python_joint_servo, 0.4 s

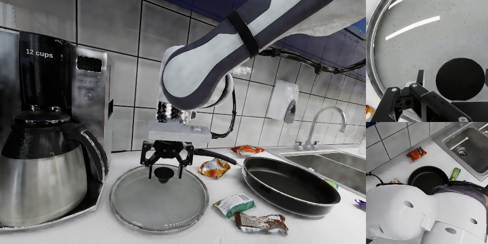R joints 20 42 12 -90 -10 131 42, 610 343 50, 0 -1 -100, 16 99 -1, 81. Camera 246 470 297, 90 -39 -20, -37 -92 14
arm.servo_j([0.345, 0.736, 0.202, -1.578, -0.183, 2.294, 0.739])
arm.gripper.move(0.081)

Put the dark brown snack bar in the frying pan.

arm.servo_j([0.309, 0.619, 0.233, -1.647, -0.166, 2.247, 0.654])
arm.gripper.move(0.078)
